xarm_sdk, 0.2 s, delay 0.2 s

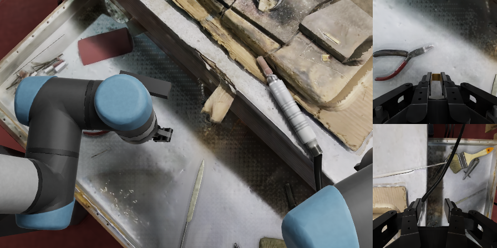R 420 -237 362, 0 -1 -100, -100 3 0, 37. L 294 72 66, 0 1 -100, 47 -88 -1, 15. Camera 246 -93 950, 14 12 -98, 67 -74 0
right.set_servo_cartesian([420.0, -237.1, 361.6, 180.0, -0.3, -91.6])
right.set_gripper_position(372)
left.set_servo_cartesian([293.9, 71.8, 66.0, -179.7, -0.1, 28.1])
left.set_gripper_position(146)

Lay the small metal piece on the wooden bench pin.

right.set_servo_cartesian([420.0, -237.1, 361.6, 179.9, -0.4, -91.7])
right.set_gripper_position(373)
left.set_servo_cartesian([313.8, 42.0, 189.1, -182.2, -4.8, 25.5])
left.set_gripper_position(5)
